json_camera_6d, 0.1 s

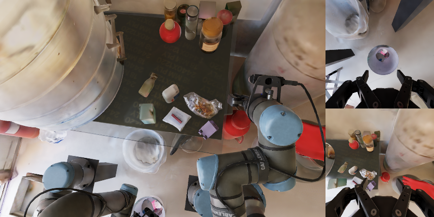R 287 -37 759, 16 -25 95, 98 13 -13, 88. L -91 578 1190, 3 19 98, 80 58 -13, 87. Camera 1681, -8 -22 -97
{"right": {"position": [0.287, -0.037, 0.759], "rotation": [0.087, -0.959, -0.270, 0.983, 0.126, -0.132], "gripper": 0.088}, "left": {"position": [-0.091, 0.578, 1.190], "rotation": [0.596, -0.791, 0.137, 0.802, 0.582, -0.134], "gripper": 0.087}}

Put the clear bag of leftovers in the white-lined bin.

{"right": {"position": [0.287, -0.037, 0.759], "rotation": [0.087, -0.959, -0.270, 0.983, 0.126, -0.132], "gripper": 0.088}, "left": {"position": [-0.087, 0.533, 1.147], "rotation": [0.492, -0.859, 0.144, 0.869, 0.476, -0.132], "gripper": 0.087}}
